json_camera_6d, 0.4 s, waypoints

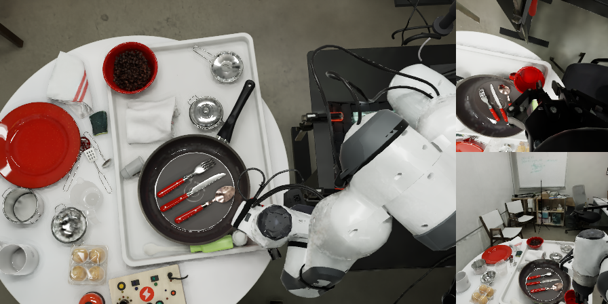R 100 220 1368, 2 23 97, 32 92 -23, 33. Camera 1497, 0 -22 -98
{"arm": {"position": [0.100, 0.220, 1.368], "rotation": [0.949, -0.313, 0.052, 0.316, 0.922, -0.225], "gripper": 0.033}}

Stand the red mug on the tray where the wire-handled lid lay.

{"arm": {"position": [0.096, 0.228, 1.418], "rotation": [0.951, -0.301, 0.068, 0.308, 0.929, -0.206], "gripper": 0.033}}
